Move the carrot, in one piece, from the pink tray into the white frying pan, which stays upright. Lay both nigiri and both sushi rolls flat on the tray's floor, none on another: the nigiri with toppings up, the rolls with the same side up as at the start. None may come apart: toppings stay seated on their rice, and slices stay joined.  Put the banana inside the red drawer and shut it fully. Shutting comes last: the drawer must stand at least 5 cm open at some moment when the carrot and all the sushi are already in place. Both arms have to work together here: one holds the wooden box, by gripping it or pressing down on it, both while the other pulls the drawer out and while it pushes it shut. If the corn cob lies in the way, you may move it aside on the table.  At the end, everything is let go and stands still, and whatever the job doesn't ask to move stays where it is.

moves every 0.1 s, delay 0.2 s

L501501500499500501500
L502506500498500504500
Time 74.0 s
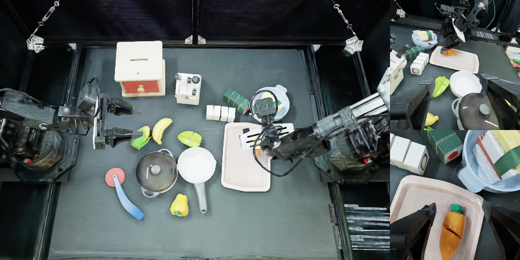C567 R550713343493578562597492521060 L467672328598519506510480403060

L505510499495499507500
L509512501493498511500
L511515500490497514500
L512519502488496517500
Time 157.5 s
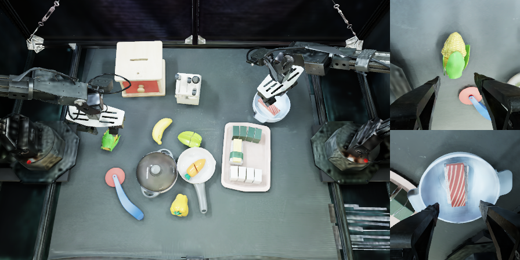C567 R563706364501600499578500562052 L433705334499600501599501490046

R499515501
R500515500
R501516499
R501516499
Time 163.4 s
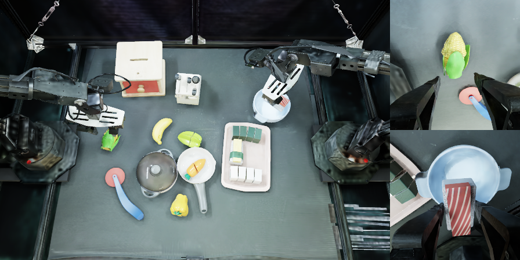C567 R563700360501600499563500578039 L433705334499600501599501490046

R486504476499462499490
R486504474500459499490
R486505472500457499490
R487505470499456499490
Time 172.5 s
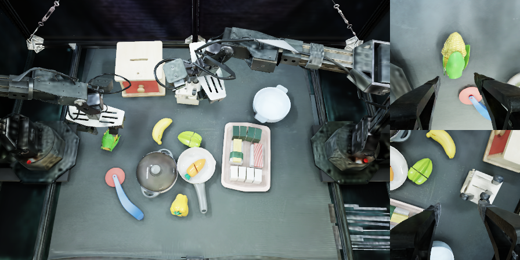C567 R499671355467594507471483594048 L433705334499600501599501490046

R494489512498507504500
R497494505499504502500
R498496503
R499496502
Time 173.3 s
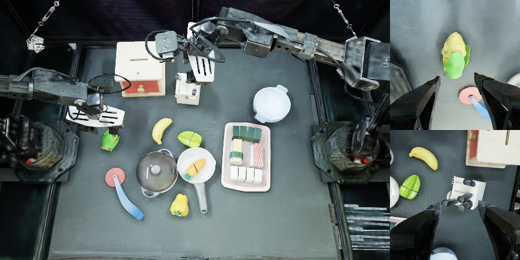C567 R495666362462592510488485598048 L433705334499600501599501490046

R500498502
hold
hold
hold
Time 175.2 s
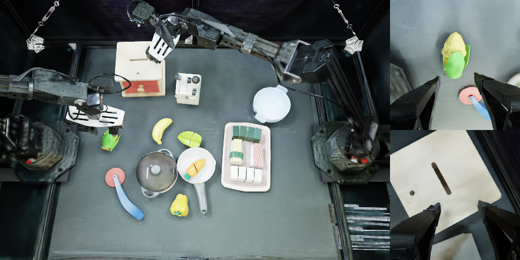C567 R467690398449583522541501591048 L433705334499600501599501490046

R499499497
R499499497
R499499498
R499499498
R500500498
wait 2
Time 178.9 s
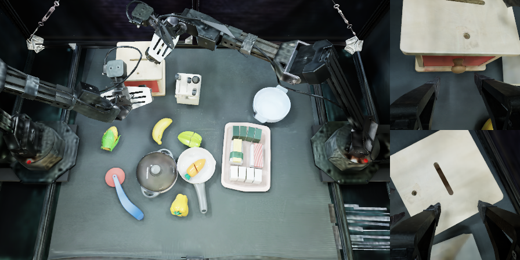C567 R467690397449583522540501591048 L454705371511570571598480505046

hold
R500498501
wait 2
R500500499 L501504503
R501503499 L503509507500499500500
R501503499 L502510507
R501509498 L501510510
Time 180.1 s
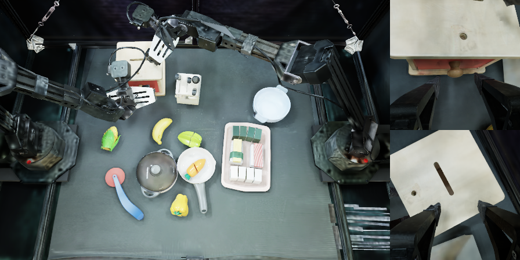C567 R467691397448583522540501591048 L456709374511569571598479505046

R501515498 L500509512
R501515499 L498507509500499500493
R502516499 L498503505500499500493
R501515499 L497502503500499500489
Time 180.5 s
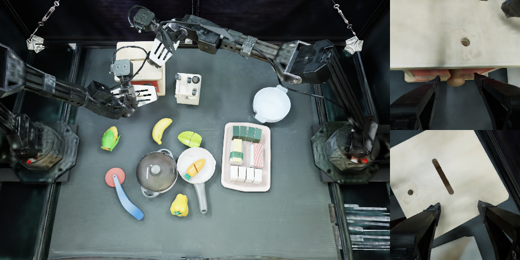C567 R467695397448583522540501591048 L456712377511569571598479505045

R501515499 L497502502500499500492
R502514499 L497502502499498500472
R503513499 L497502502499499500476
R502512498 L497501502499499500487
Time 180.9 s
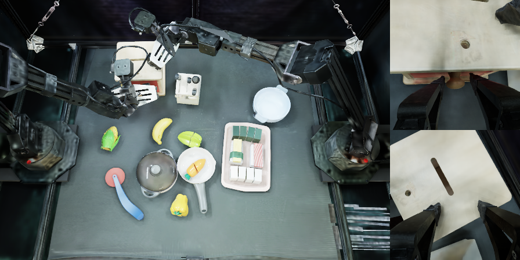C567 R467696397447582523541501591048 L457712377512569571598479505028

R502513497 L498500502500499500489
R502514497 L498500502500499500489
R502513497 L497501502500499501489
R503512499 L498501496
R502511499 L498500490
R502511499 L499501484
R502511498 L498501486
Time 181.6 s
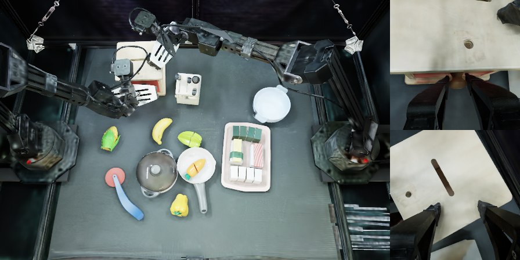C567 R467696397447582523541501591048 L456712377511569571598479505021

R502511499 L499500485
R502511499 L499501482
R502511498 L499501478
R502511499 L499501478
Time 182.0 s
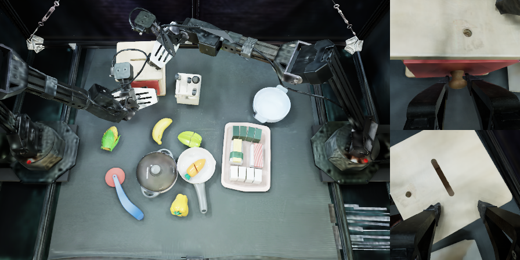C567 R467696397447581523541501591048 L457712374510569571598479506021

R502511498 L499501477
R502511499 L499500477
R502511498 L499500479
R502512498 L499500480
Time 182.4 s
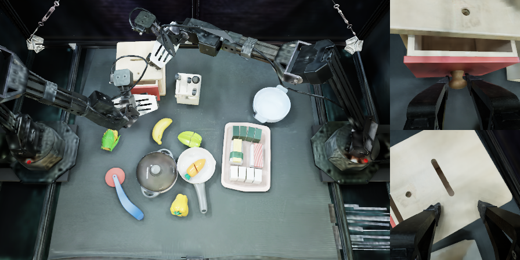C567 R467696397447581523541501591048 L457712369510569572598479506021

R502512498 L498501481
R502511499 L499500482
R502512499 L499500483
R502511499 L498500485
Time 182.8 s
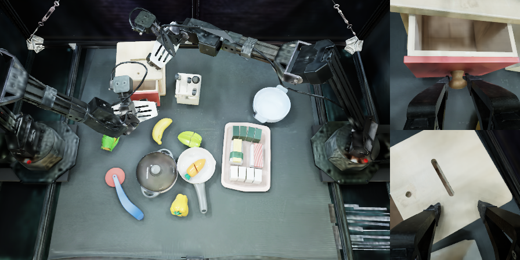C567 R467696397447581523541501591048 L457712363510569571598479506021

R502511498 L499501486
R502510499 L499501487
R502510499 L499500487
R502510499 L499501488
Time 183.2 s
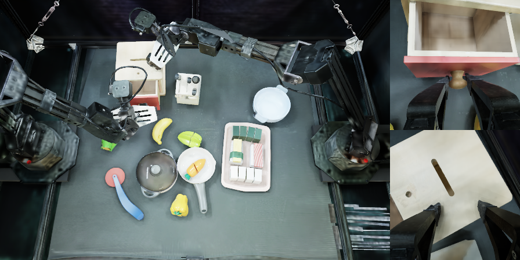C567 R466696397446581523541501591048 L457712360510569571598479506021

R502509499 L499500489
R502510499 L499500490
R502509499 L500501490
R502509499 L499500490
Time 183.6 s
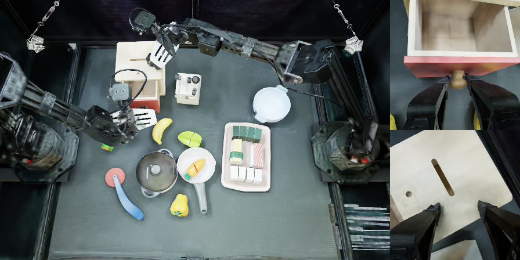C567 R466696397446581523541501591048 L457712357510569571598479506021

R502510499 L500500490
R502510499 L500500490
R502510499 L500501490
R502508499 L499500490
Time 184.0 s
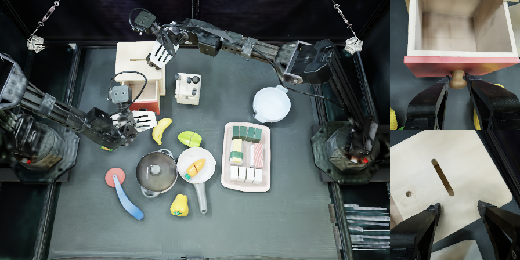C567 R466696397446581523541501591048 L457712355510569571598479506021

R502510498 L500501490
R502510499 L500500490
R502509499 L500500490
R502510499 L500500492
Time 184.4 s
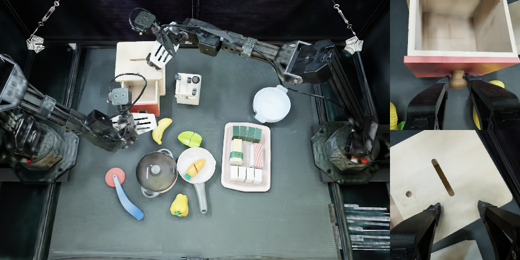C567 R466696397446581523541501591048 L457712354510569571598479506021

R502508499 L500500494
R502509499 L500500495
R502510499 L500500495
R502510499 L499500495
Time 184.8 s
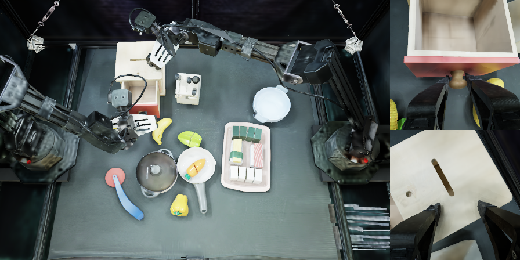C567 R466696397446581523541501591048 L457712353510569571598479506021

R502510498 L500500496
R502510499 L499500497
R502509499
R502510499
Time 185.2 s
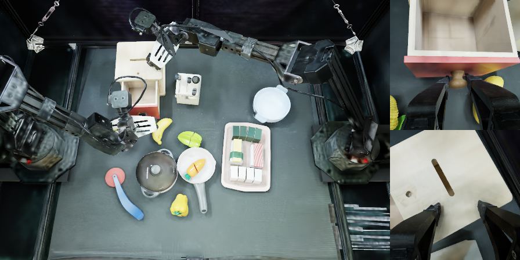C567 R466696397446581523541501591048 L457712352510569571598479506021

R502510499
R502510499
R502509499
R502510499
R502510499 L500500501500500500525
R502510498 L500500501500500500525
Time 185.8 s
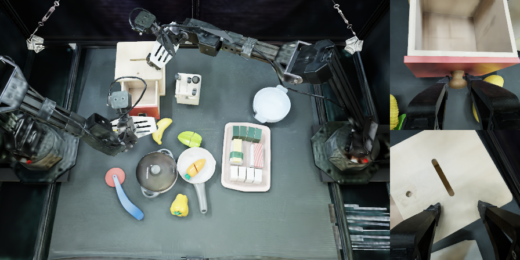C567 R466696397446581523541502591048 L457712351510569571598479506021

R502510499 L500500500500500500518
R502509499
R502509499
R502509499
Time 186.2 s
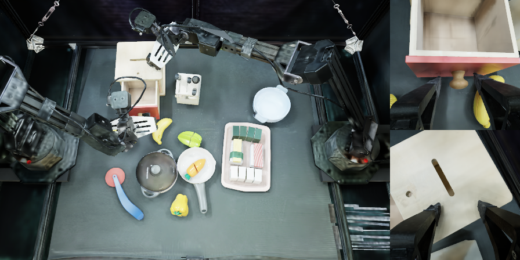C567 R466696397446581523541502591048 L457712352510569571598480507044

R502510499
R502503499 L500497496
R502499499 L500494490
R502495499 L499491486
R501491500 L501487484
R500487500 L502485485
R498486501 L502487489
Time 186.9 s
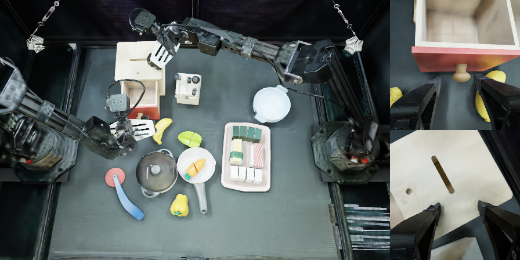C567 R467696396448583522541502591048 L456711348509569572598481507044

R496482502 L503485493499501498495
R495479502502500502500 L504482497499500498495
R495477503502500503500 L504479498
R494475503502500504500 L504478499
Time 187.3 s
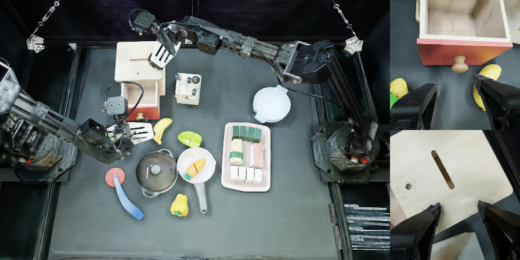C567 R469696396451585520540501592048 L456708345509569572598481506042

R494476504502500504500 L503481499
R494478504502500505500 L503488499
R494480504502501505500 L504492498
R495482504502501504500 L503495499
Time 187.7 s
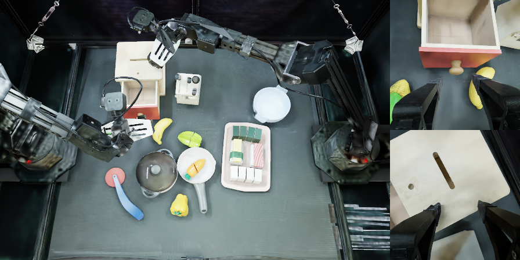C567 R469694396452585520540501592048 L456703345509569572598480507040

R495483504502500504500 L504495498
R495483503502500504500 L504495498
R496485503501501504500 L504494499
R498488502 L503496499
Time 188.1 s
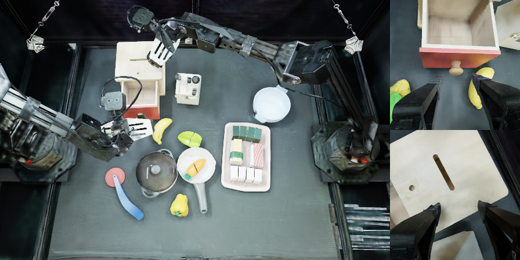C567 R468693396451585521540500592048 L456702345509569571598480507040

R498489502 L502498499
R499492501
R500493501
R501494501
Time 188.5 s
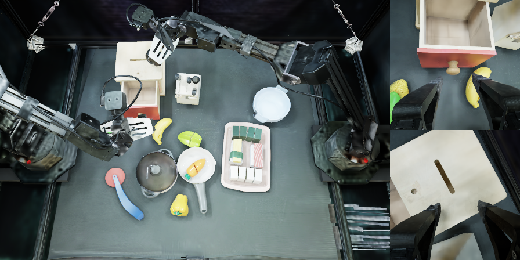C567 R467692396450584521540501592048 L457701345510570571598479507040

R501494501
R501498501
hold
hold
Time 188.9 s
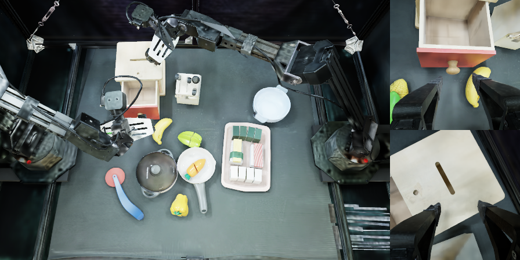C567 R467690396449583522540501592048 L457701345510570571598479507040

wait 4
R515503511499502496500
R553507536496508490500
R601512561492516482500
R586510555494514485500
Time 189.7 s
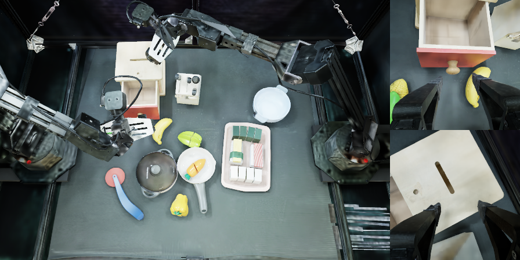C567 R469690397451584522541501591048 L457701345510570571598479507040

R603510553492516483500
R607512534489514482500
R593511522489512485500
R558507515494508491500
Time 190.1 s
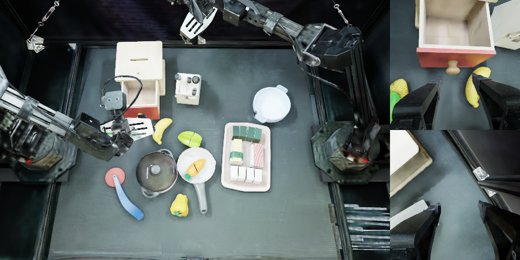C567 R501692416471593521557499582048 L457701345510570571598479507040

R540508521497509495500
R532507525498509497500
R529508525499509498500
R528508526499509498500
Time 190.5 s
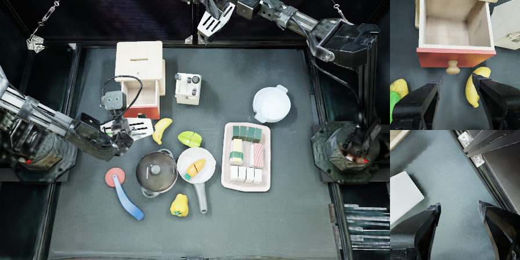C567 R512691414479597516557499582048 L457701345510570571598479507040

R527508525499509498500
R527507526499509498500
R527508525499509498500
R527508525499509498500
R527508525499509498500
R527509525499509498500
R527508525499509498500
R527508525499509498500
R527507525499509498500
R526507526499509498500
R527509525499509498500
R527508525499509498500
R527509526499509498500
R526508526499509498500
R526507526499509498500
R526509525499508498500
R526508526499509498500
R526508525499508498500
R525508525499508498500
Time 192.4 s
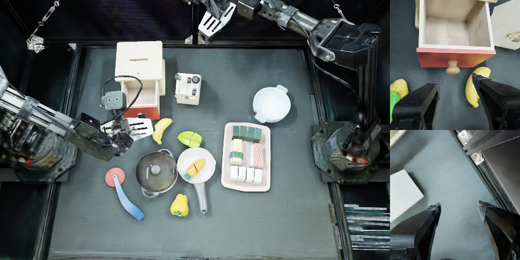C567 R513692414480597515558499582048 L457701345510570571598479507040

R525507526499508499500
R525507526499508499500
R525508525499508498500
R525508525499509498500
R525507526500509498500
R525507525499509498500
R525507525499509499500
R524507525499509499500
R524508526500508499500
R524508526500509499500
R524507526500509499500
R525507525499508498500
R500500500500500500500
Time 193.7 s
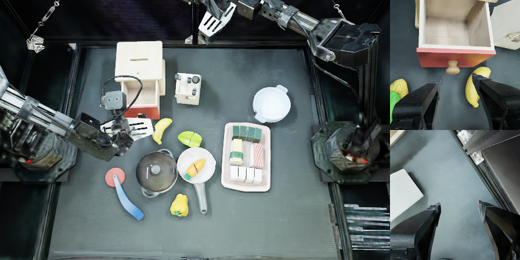C567 R513692414480597515557499582048 L457701345510570571598479507040

hold
R502501502
R501500502
R502500503 L500500499500501501500
R502501502 L502502499498503503500
R502501502 L504503499497506505500
R502501502 L507504499495509507500
R502500503 L510505501493511509500
R502500502 L513505501491512509500
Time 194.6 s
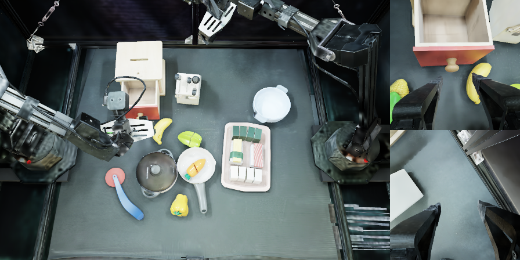C567 R513692414480597515558499582048 L458702344511571569599484501040

R502500501 L515504502491514509500
R502500502 L517503501491516508500
R502500502 L518501502492516507500
R501500502 L520499503493516505500
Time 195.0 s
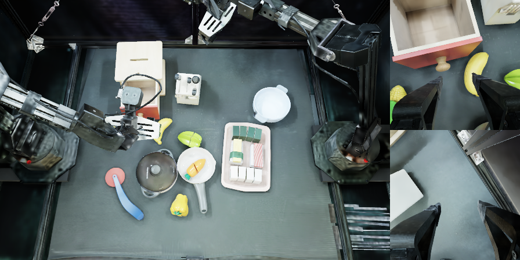C567 R513692414480597516558499582048 L462704344514579560598496483040

R501501502 L520498504493516503500
L519497504494515502500
R502500501 L517496504496512501500
R502500502 L514496504497509499500
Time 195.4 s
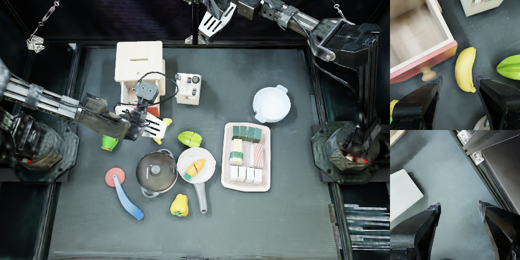C567 R513692414480597516558499582048 L467704345518584551593501464040

R501500502 L510497503498506499500
R501500502 L506498502
R502500502 L504497502
L503498502
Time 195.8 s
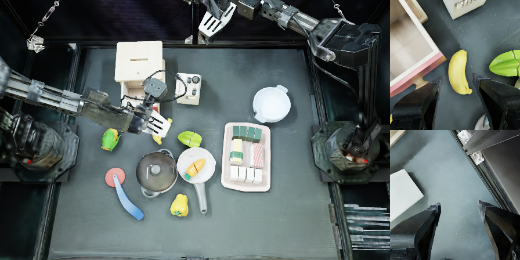C567 R513692414480597515558499582048 L472703346523586545587502451040

L503498502
R502501502 L503498502
L502498501
L501499501
R502500502
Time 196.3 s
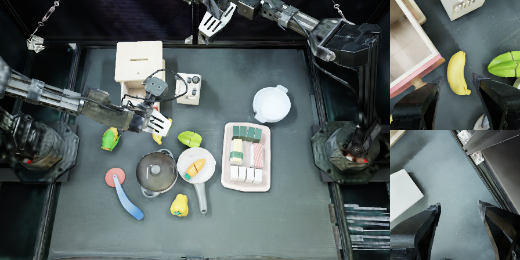C567 R513692414480597515558499582048 L472703346524586544587501451040

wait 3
L499514501
L497530501
L494536502500499501500
L493536501
L494533501
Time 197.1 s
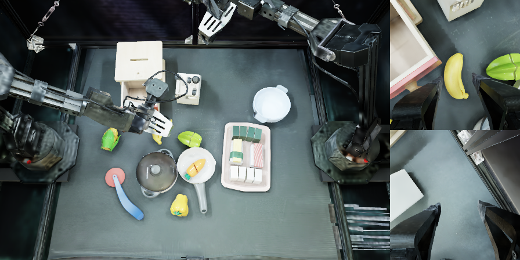C567 R513692414480597515558499582048 L474707346526586544588498452040

L493532501500500503500
L492532501500500503500
L492524501500500503500
L491515501501500503500
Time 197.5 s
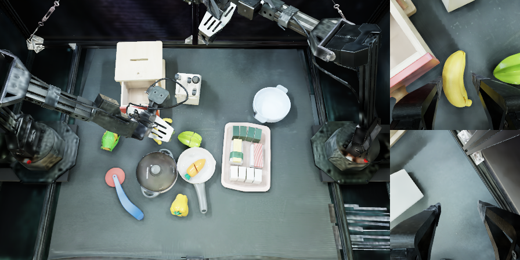C567 R513692414480597515558499582048 L474716346527586544588497452040

L492509500501500503500
L492508500501500503500
L492508499500500503500
L493507500500500503495
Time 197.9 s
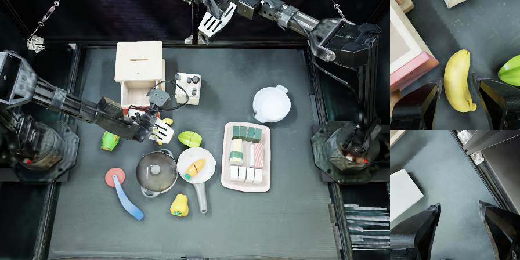C567 R513692414480597515558499582048 L474719347527586544588498452040

L493506499500500502495
L496504500
L498502500
hold
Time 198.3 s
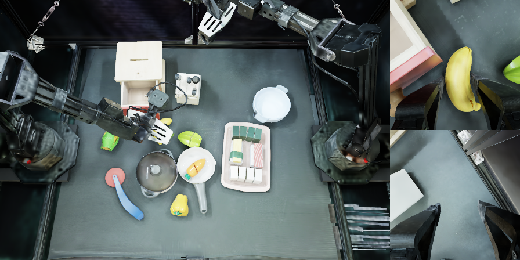C567 R513692414480597515558499582048 L472720347525586544588499452036

hold
L500500499500500500484
L500500500500500501484
L500501500500500501488
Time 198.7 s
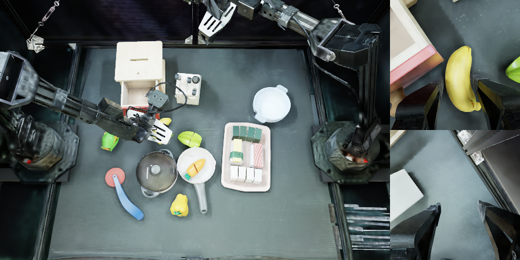C567 R513692414480597515558499582048 L472721347524586544588500452034

L500500499500500500489
L500500499500500500490
L500501500500500500490
L500480500
L500459499
L504440499
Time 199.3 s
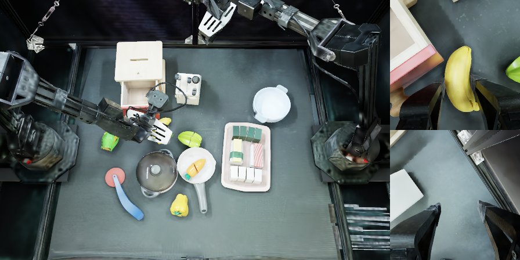C567 R513692414480597515558499582048 L471720347524587544588501452030

L506433499499499497490
L506432499499499496490
L506431499500499496490
L505451500500500496490
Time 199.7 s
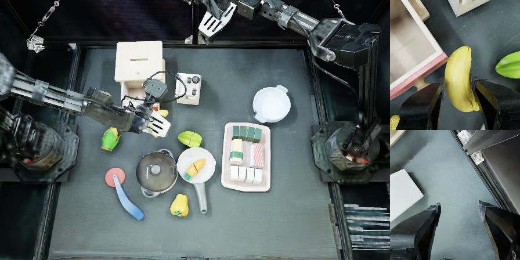C567 R513692414480597515558499582048 L471704347521587544588503452030

L504472500500500497490
L505486499500501497490
L506489500501501497490
L506489500501501496490
